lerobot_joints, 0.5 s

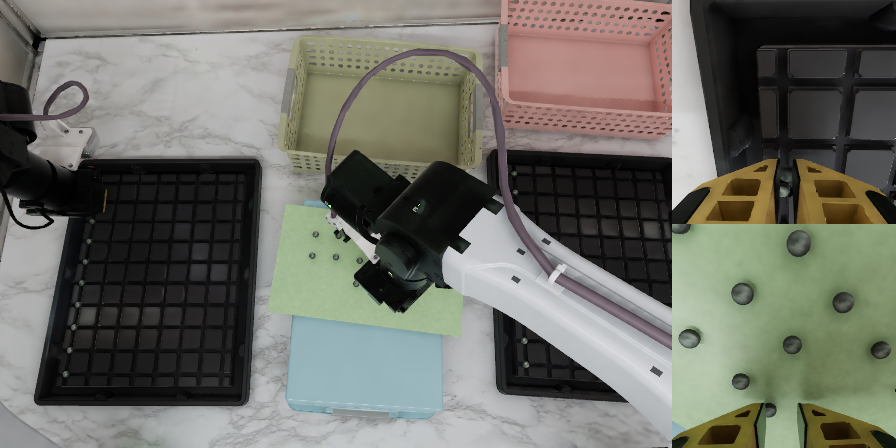R joints 46 113 95 -73 1 2, 263 -43 107, 0 -2 -100, 68 -73 1, 18. L joints 15 118 86 -50 1 17, 409 407 37, 15 1 -99, -4 -100 -2, 7. Camera 145 32 694, 32 0 -95, -3 -100 -1
{"right_j1.pos": 46.3, "right_j2.pos": 112.6, "right_j3.pos": 95.1, "right_j4.pos": -73.4, "right_j5.pos": 0.7, "right_j6.pos": 1.8, "right_grip.pos": 19, "left_j1.pos": 15.3, "left_j2.pos": 118.0, "left_j3.pos": 86.4, "left_j4.pos": -49.6, "left_j5.pos": 0.8, "left_j6.pos": 16.9, "left_grip.pos": 7}

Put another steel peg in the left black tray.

{"right_j1.pos": 46.7, "right_j2.pos": 111.8, "right_j3.pos": 94.8, "right_j4.pos": -73.8, "right_j5.pos": 0.1, "right_j6.pos": 1.6, "right_grip.pos": 19, "left_j1.pos": 15.5, "left_j2.pos": 118.1, "left_j3.pos": 87.3, "left_j4.pos": -47.8, "left_j5.pos": 2.5, "left_j6.pos": 16.2, "left_grip.pos": 3}
